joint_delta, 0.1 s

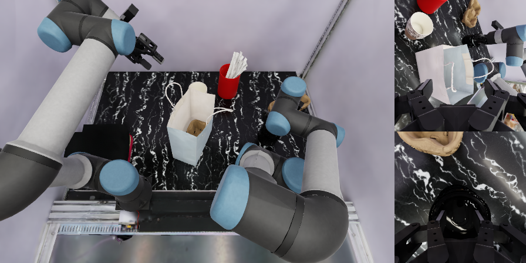R joints -208 -128 152 -117 -92 16, 248 -296 106, 4 -6 -100, -70 -71 1, 43. L joints -196 -113 107 -88 -133 9, 311 178 427, -15 -67 -73, -40 -64 66, 78. Camera -263 40 941, 52 0 -86, -1 -100 0

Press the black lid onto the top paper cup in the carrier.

R508520372680531484509 L490557454484467343501
